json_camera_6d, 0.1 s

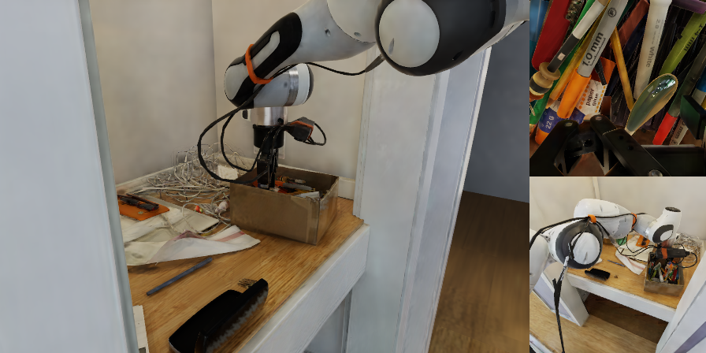R 9 33 902, -1 95 33, -22 32 -92, 66. Camera 413, 0 -94 -33
{"arm": {"position": [0.009, 0.033, 0.902], "rotation": [0.976, 0.076, -0.202, -0.215, 0.316, -0.924], "gripper": 0.066}}

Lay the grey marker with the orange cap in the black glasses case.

{"arm": {"position": [0.011, 0.034, 0.902], "rotation": [0.977, 0.071, -0.203, -0.215, 0.319, -0.923], "gripper": 0.066}}
